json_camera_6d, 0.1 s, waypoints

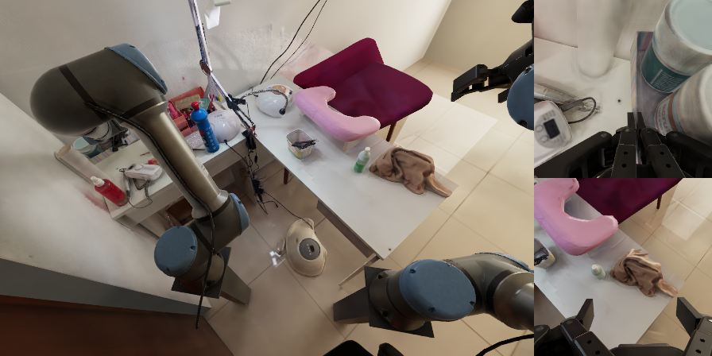R 469 -180 481, 15 10 98, 98 9 -16, 87. L -693 -134 971, -50 68 54, -70 -68 22, 3. Camera 763, -8 -57 -82
{"right": {"position": [0.469, -0.180, 0.481], "rotation": [0.103, -0.991, 0.085, 0.983, 0.089, -0.158], "gripper": 0.087}, "left": {"position": [-0.693, -0.134, 0.971], "rotation": [-0.513, 0.271, -0.815, -0.701, -0.680, 0.215], "gripper": 0.003}}

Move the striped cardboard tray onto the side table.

{"right": {"position": [0.469, -0.180, 0.481], "rotation": [0.103, -0.991, 0.084, 0.983, 0.089, -0.158], "gripper": 0.087}, "left": {"position": [-0.689, -0.161, 0.942], "rotation": [-0.515, 0.269, -0.814, -0.694, -0.688, 0.212], "gripper": 0.000}}
